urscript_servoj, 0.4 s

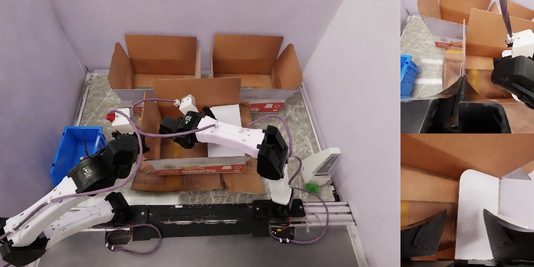R joints 63 115 102 -75 59 41, 283 -36 187, 78 -36 -50, 3 -79 61, 83. L joints -55 38 49 -39 -45 -33, 204 196 278, 95 -10 -30, -3 -97 22, 2. Camera -191 45 943, 50 -6 -86, -5 -100 4
servoj([1.1062, 2.0084, 1.7801, -1.3126, 1.0322, 0.7153]) # right
rq_move(2) # right
servoj([-0.9583, 0.6572, 0.8628, -0.6755, -0.7893, -0.5675]) # left
rq_move(248) # left

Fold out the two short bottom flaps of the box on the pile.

servoj([1.0364, 1.8167, 1.5221, -1.1753, 1.0734, 0.6560]) # right
rq_move(0) # right
rq_move(255) # left
